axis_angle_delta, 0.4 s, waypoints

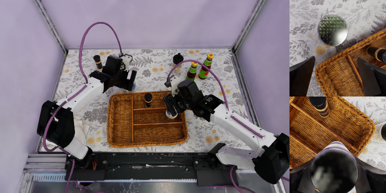R 235 -114 165, 54 43 -72, 63 -78 0, 58. L 373 126 157, 62 -30 -73, -42 -91 2, 84. Camera -183 2 953, 51 2 -86, 0 -100 -2

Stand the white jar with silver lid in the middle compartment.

right position: -0.5 -0.3 -6.4; rotation: -0.64 0.76 0.09 0.6; gripper: 1.7
left position: 2.6 -0.6 2.5; rotation: -0.30 -0.95 0.00 7.4; gripper: 8.5
